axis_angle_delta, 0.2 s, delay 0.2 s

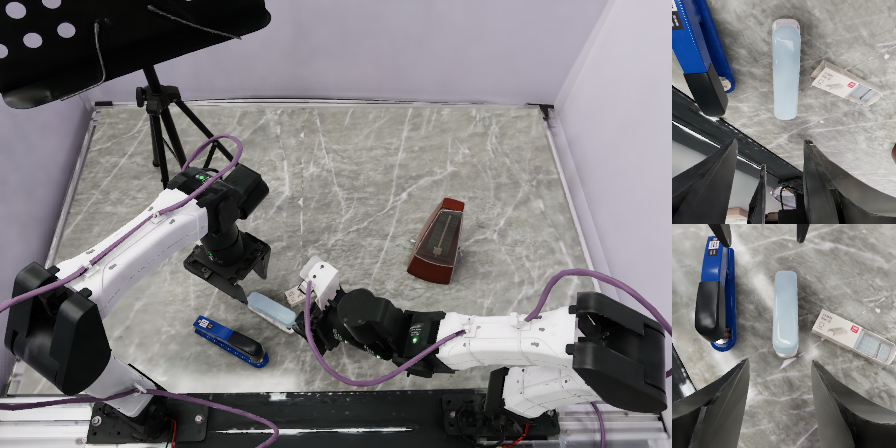R 150 36 116, 50 76 -42, 83 -55 -1, 49. L 198 133 136, 0 0 -100, 84 -54 0, 52. Camera -183 8 952, 53 -3 -85, -2 -100 2

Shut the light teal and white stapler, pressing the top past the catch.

right position: -0.1 0.1 0.0; rotation: 0.00 0.20 0.98 0.5; gripper: 5.0
left position: -0.2 1.2 1.6; rotation: -0.30 -0.51 -0.81 1.4
